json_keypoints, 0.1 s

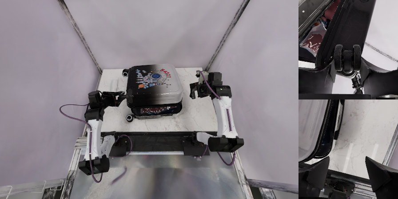R 271 -292 273, 61 17 -77, 26 -96 -1, 83. L 254 231 284, 79 -36 -50, 54 3 84, 47. Camera -169 13 963, 50 3 -87, 0 -100 -3
{"right": {"points": [197.3, -312.4, 365.4, 256.9, -241.9, 273.0, 284.1, -341.7, 272.3]}, "left": {"points": [159.4, 274.1, 343.5, 272.4, 232.1, 312.1, 236.3, 230.1, 256.0]}}

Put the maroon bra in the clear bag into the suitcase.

{"right": {"points": [197.3, -312.5, 365.5, 256.8, -241.5, 273.0, 284.3, -342.2, 272.4]}, "left": {"points": [149.7, 276.9, 305.9, 250.3, 227.3, 254.7, 211.8, 224.4, 213.2]}}
